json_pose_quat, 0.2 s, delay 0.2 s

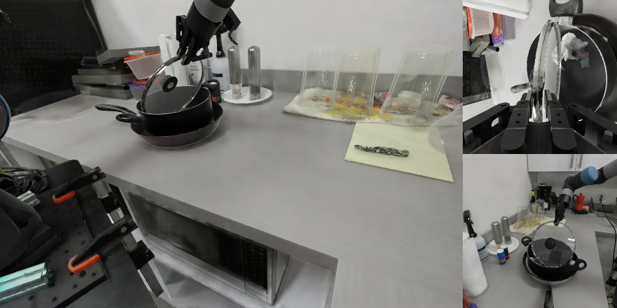R 534 -20 249, 13 73 -67, -13 -66 -74, 15. Camera 0 -468 350, 72 44 -54, 47 -88 -9
{"arm": {"position": [0.534, -0.020, 0.249], "rotation": [0.406, -0.909, 0.084, -0.033], "gripper": 0.015}}

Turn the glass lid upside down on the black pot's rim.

{"arm": {"position": [0.542, 0.028, 0.309], "rotation": [0.248, -0.965, 0.084, -0.021], "gripper": 0.000}}
